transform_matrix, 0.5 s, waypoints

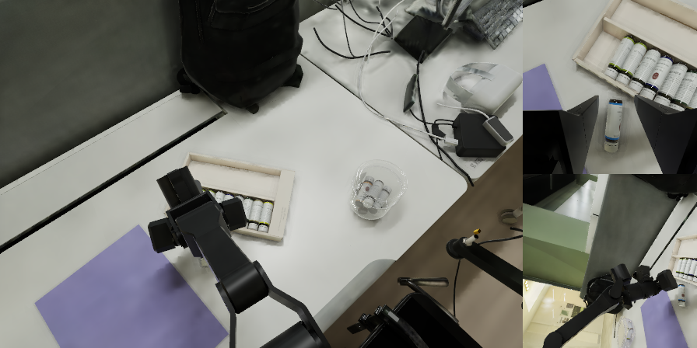R 470 -94 67, 43 -14 -89, -37 -93 -3, 43. Camera 155 2 772, 39 -34 -85, -66 -75 0
matrix: 0.825 -0.370 0.427 0.470 -0.345 -0.928 -0.138 -0.094 0.448 -0.034 -0.894 0.067; gripper: 0.043

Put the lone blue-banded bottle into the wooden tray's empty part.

matrix: 0.823 -0.427 0.374 0.434 -0.390 -0.904 -0.173 -0.080 0.412 -0.003 -0.911 0.061
